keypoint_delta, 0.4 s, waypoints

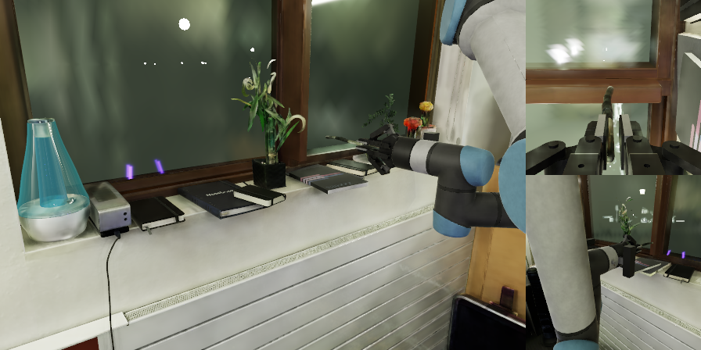R 262 192 962, -60 1 80, 0 100 -1, 8. Camera 312, 0 27 96, 100 0 0

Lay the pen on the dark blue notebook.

R453385372504508504504492505
